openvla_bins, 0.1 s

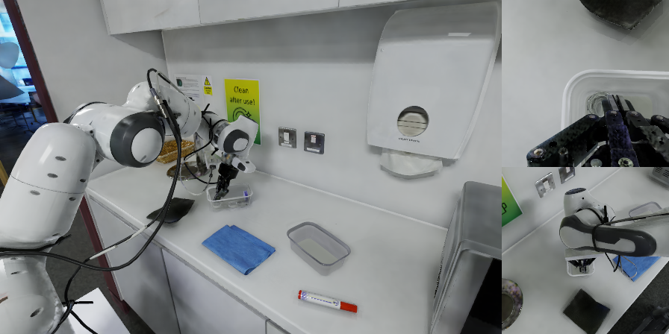R -133 130 1040, -38 88 29, -22 -39 89, 5. Camera 574, -4 -91 -42

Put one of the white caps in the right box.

129 119 124 128 128 128 0
